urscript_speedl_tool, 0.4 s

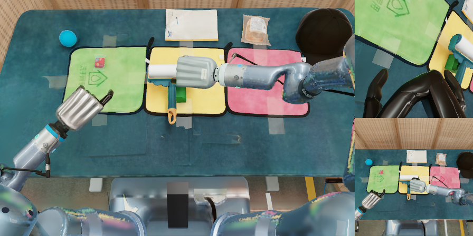R 35 685 453, -2 94 35, -100 -1 -3, 44, tips -13 95 116, -27 133 137, -35 86 99, -47 84 79, -64 80 73. L -238 708 387, 27 85 44, 81 -45 38, 89, tips 35 79 127, 49 154 130, 46 83 83, 57 81 65, 70 83 52. Camera 853, 0 91 42, 100 0 0

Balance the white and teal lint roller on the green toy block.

speedl(in_tool([0.004, -0.002, 0.003, 0.00, 0.01, 0.00]), a=5) # right
rq_move(115) # right
set_thumb([0.000, 0.000, 0.000]) # right
set_index([0.000, 0.000, 0.000]) # right
set_middle([0.000, 0.000, 0.000]) # right
set_ring([0.000, 0.000, 0.000]) # right
set_little([0.000, 0.000, 0.000]) # right
speedl(in_tool([0.000, 0.000, 0.000, 0.00, 0.00, 0.00]), a=5) # left
rq_move(0) # left
set_thumb([0.000, 0.000, 0.000]) # left
set_index([0.000, 0.000, 0.000]) # left
set_middle([0.000, 0.000, 0.000]) # left
set_ring([0.000, 0.000, 0.000]) # left
set_little([0.000, 0.000, 0.000]) # left
